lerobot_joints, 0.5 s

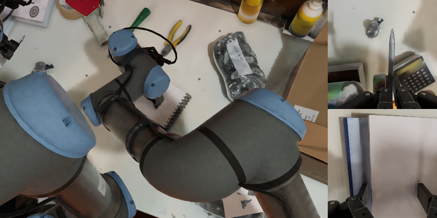R joints -33 -141 -79 -61 86 69, 490 226 30, -4 -21 -98, -20 -96 21, 70. L joints -36 -96 -111 -63 90 59, 393 580 278, 0 0 -100, -10 -100 1, 4. Camera 70 14 1135, 35 13 -93, 35 -94 0
{"right_j1.pos": -32.8, "right_j2.pos": -141.4, "right_j3.pos": -79.4, "right_j4.pos": -60.6, "right_j5.pos": 85.9, "right_j6.pos": 68.7, "right_grip.pos": 80, "left_j1.pos": -36.0, "left_j2.pos": -95.8, "left_j3.pos": -111.1, "left_j4.pos": -63.1, "left_j5.pos": 90.1, "left_j6.pos": 58.9, "left_grip.pos": 5}

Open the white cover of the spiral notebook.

{"right_j1.pos": -32.4, "right_j2.pos": -140.7, "right_j3.pos": -76.7, "right_j4.pos": -68.9, "right_j5.pos": 84.1, "right_j6.pos": 69.5, "right_grip.pos": 80, "left_j1.pos": -36.0, "left_j2.pos": -95.8, "left_j3.pos": -111.1, "left_j4.pos": -63.1, "left_j5.pos": 90.1, "left_j6.pos": 58.9, "left_grip.pos": 0}
